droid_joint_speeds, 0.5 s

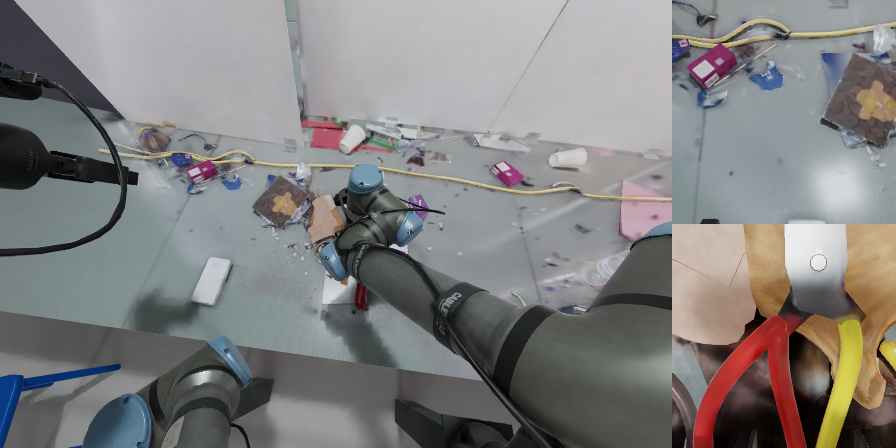R joints -45 -117 -103 -51 91 16, 504 -20 26, 0 -1 -100, 50 -87 0, 50. L joints -46 -53 -109 -85 72 41, 374 407 439, 51 2 -86, -1 -100 -3, 88. Camera 150 0 764, 49 6 -87, 13 -99 0

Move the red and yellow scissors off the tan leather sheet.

[0.00, 0.00, -0.01, 0.02, 0.00, -0.02, 0.99, 0.00, 0.00, 0.00, 0.00, 0.00, 0.00, 0.00]
